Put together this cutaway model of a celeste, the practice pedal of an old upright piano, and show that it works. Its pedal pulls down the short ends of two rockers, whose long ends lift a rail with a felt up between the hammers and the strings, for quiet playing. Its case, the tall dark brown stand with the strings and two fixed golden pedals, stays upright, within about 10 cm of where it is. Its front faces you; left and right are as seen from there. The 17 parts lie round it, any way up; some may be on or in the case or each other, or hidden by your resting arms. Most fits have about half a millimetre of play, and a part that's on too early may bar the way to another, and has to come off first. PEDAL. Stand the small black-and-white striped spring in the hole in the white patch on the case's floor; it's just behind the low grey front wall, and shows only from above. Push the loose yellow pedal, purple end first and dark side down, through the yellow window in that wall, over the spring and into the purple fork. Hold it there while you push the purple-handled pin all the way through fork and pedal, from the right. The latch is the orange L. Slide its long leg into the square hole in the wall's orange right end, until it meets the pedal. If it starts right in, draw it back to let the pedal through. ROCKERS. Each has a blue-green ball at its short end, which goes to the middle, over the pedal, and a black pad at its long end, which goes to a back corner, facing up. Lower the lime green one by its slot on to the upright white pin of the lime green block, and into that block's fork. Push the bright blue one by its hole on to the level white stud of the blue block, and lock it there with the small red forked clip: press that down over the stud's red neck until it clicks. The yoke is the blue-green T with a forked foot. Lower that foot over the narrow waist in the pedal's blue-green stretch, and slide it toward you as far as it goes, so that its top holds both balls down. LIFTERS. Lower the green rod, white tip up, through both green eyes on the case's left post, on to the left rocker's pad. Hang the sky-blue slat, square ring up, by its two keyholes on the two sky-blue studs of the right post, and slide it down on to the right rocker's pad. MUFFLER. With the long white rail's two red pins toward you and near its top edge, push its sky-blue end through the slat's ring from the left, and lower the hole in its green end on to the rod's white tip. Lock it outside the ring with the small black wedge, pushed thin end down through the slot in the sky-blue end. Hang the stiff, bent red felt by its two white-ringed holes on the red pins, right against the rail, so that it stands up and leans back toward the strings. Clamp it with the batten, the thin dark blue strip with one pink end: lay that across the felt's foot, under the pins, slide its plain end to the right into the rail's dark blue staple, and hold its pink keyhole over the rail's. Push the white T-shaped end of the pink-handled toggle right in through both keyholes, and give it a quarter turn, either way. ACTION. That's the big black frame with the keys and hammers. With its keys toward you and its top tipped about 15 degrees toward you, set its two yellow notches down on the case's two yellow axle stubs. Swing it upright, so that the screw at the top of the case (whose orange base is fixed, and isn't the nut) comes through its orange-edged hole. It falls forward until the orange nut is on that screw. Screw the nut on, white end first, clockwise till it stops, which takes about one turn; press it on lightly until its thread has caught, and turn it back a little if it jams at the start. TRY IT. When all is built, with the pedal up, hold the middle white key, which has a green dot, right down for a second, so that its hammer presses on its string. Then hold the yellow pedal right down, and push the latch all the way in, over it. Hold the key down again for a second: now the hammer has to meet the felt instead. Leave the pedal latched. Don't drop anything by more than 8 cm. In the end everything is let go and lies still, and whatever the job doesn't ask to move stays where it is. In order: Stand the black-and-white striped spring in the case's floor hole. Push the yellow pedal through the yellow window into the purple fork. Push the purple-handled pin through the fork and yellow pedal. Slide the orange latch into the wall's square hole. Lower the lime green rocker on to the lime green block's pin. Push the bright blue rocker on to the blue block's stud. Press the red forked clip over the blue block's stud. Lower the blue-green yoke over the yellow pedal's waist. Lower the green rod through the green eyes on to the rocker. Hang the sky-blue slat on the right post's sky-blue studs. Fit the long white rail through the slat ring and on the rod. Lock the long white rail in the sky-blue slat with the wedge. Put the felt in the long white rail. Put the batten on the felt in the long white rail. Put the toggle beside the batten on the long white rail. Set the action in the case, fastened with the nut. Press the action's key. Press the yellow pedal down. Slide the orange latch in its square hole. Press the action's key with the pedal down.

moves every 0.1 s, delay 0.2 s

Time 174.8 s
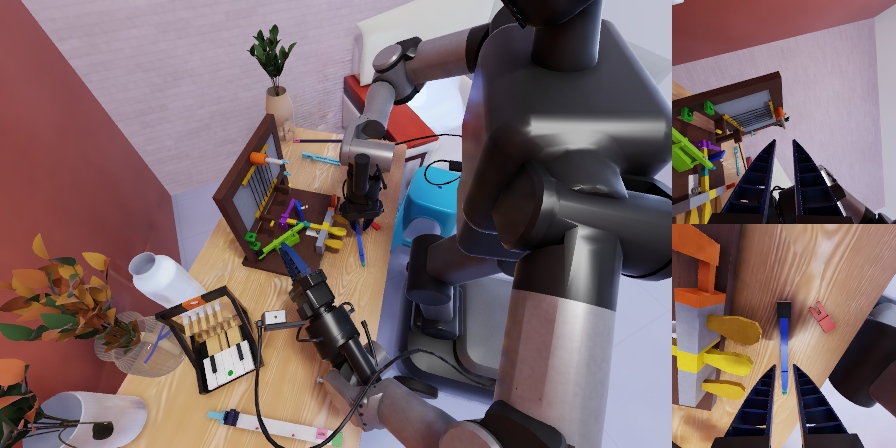C556 R519690366501600497599499510021e540601430 L473633320447473580533406490021e547605236

R489472528e511486521
R500494505
R502501499
hold
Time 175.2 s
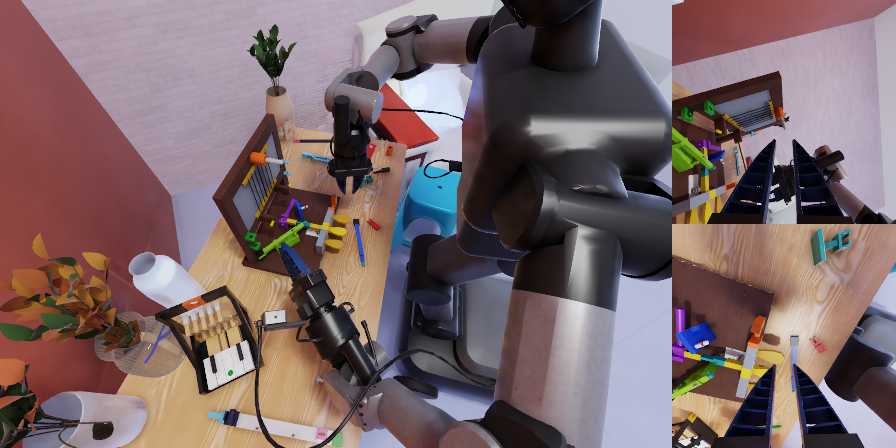C556 R511670387500600498600500510021e546591445 L473633320447473580533406490021e547605236

hold
L503503504498501501500e500500500
L511514513492503503500e500501501
L522528524485506506500e500502501
L533541533479509509500e499503502
